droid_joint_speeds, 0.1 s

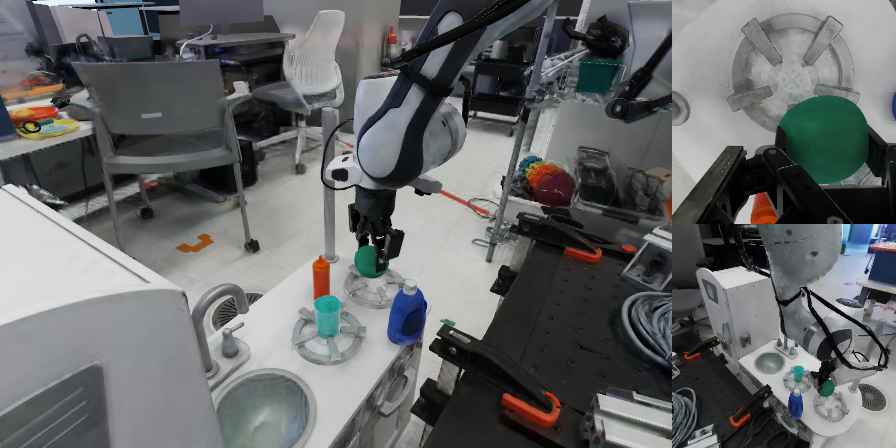R joints -19 67 5 -91 -13 158 -72, 614 -134 99, 0 1 -100, -93 37 1, 57. Camera 274 401 558, 54 -67 -52, -78 -63 0

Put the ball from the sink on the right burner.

[-0.06, 0.11, 0.01, 0.14, -0.01, -0.03, -0.07, 0.80]
